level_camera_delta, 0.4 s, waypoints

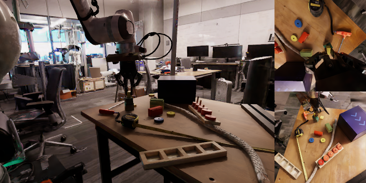R -40 173 774, 0 100 0, -96 0 26, 15. Camera 258, -1 22 98, 100 3 0

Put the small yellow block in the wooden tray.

R500479496500502500485
